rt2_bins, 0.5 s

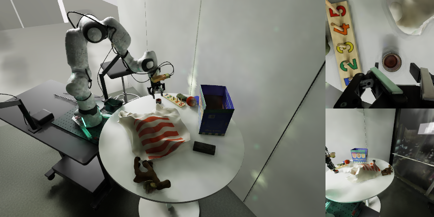R 323 394 53, 24 -13 -96, -49 -87 0, 67. Camera 941 -609 857, -39 68 -62, 87 50 0

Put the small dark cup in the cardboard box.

0 130 127 118 128 128 128 56
